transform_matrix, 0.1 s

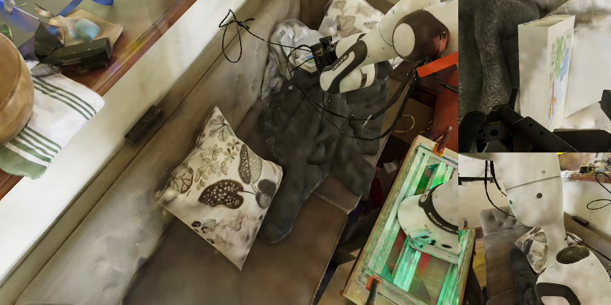R 531 -506 212, 42 -44 -79, 70 -40 59, 87. Camera 340 496 1188, 25 -37 -89, -83 -55 0
matrix: 0.581 0.697 0.420 0.531 0.802 -0.400 -0.444 -0.506 -0.142 0.594 -0.792 0.212; gripper: 0.087

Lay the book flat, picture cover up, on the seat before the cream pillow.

matrix: 0.564 0.706 0.428 0.533 0.809 -0.369 -0.457 -0.514 -0.165 0.604 -0.779 0.202
